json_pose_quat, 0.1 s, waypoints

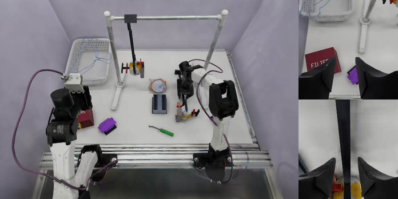R 373 -178 29, 15 4 -99, -1 -100 -4, 42. L 219 317 294, 90 1 -43, 1 -100 0, 39. Camera -177 35 956, 50 0 -87, 0 -100 0
{"right": {"position": [0.373, -0.178, 0.029], "rotation": [0.020, -0.997, 0.007, -0.074], "gripper": 0.042}, "left": {"position": [0.219, 0.317, 0.294], "rotation": [0.005, -0.845, -0.005, -0.535], "gripper": 0.039}}

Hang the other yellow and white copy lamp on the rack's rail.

{"right": {"rotation": [0.023, -0.997, 0.009, -0.076], "gripper": 0.000}, "left": {"position": [0.219, 0.318, 0.294], "rotation": [0.004, -0.845, -0.007, -0.535], "gripper": 0.040}}
